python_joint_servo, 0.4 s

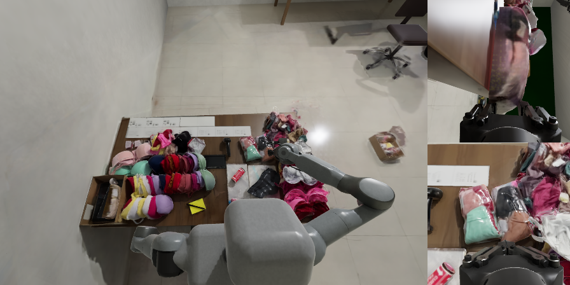R joints 52 25 -102 106 134 -29 41, 534 -320 223, 42 0 -91, 0 -100 0, 0. L joints 50 -51 71 -77 -111 -14 51, 108 -78 30, 30 -95 -1, 0 -1 100, 36. Camera 40 55 1326, 47 -1 -88, -4 -100 -1
right.servo_j([0.910, 0.443, -1.789, 1.845, 2.343, -0.507, 0.722])
right.gripper.move(0.000)
left.servo_j([0.869, -0.897, 1.237, -1.347, -1.934, -0.245, 0.894])
left.gripper.move(0.036)

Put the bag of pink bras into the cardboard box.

left.servo_j([0.843, -0.763, 1.232, -1.621, -1.884, -0.271, 0.758])
left.gripper.move(0.018)
